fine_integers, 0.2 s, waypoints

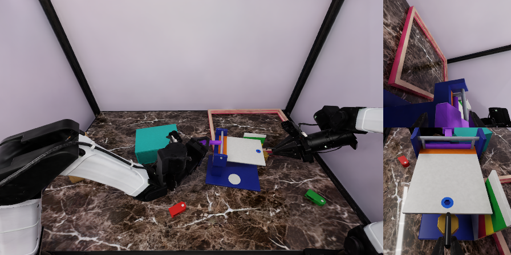R 286 -282 155, 14 84 -52, 99 -16 0, 6. L 320 -39 157, 83 -55 -12, -5 -28 96, 42. Camera -89 1 581, 76 1 -65, 0 -100 -1
28556,-28220,15503,-17496,-14884,-9861,591,31989,-3935,15694,16651,6285,9254,4158

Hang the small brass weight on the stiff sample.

28622,-26816,14907,-17629,-14812,-9715,0,31968,-3947,15784,16656,6251,9233,4184
